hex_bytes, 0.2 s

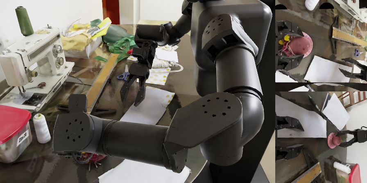R -29 569 782, -28 71 -65, -91 0 40, 50. L -150 572 546, 1 81 59, 100 0 -2, 64. Camera 612, 0 55 84, 100 -1 0

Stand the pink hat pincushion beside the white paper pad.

7F97FC8038008008008A57F47FF813800800800253
